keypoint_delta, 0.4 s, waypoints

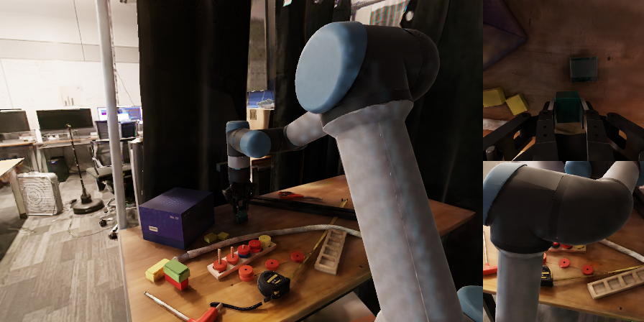R -15 371 801, 0 100 0, 83 0 56, 27. Camera 444, -1 24 97, 100 3 0

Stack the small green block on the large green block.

R498506532523500514477500486
